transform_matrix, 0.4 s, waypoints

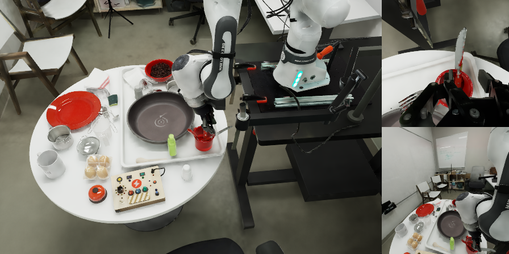R 343 146 153, -35 8 -93, 23 97 -1, 47. Camera 513 874 1072, -7 -63 -78, -99 12 -1
matrix: -0.907 0.230 -0.354 0.343 0.217 0.973 0.078 0.146 0.362 -0.006 -0.932 0.153; gripper: 0.047

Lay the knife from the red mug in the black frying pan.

matrix: -0.908 0.231 -0.350 0.334 0.217 0.973 0.078 0.142 0.358 -0.005 -0.934 0.156
